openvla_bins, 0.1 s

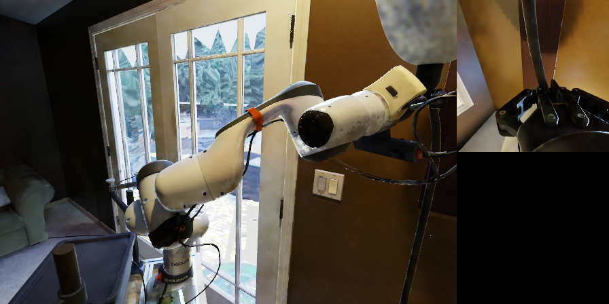R 459 -131 517, 91 -26 34, -39 -22 89, 18. Camera 813, 0 -97 -25

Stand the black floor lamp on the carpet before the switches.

128 127 128 128 128 127 0
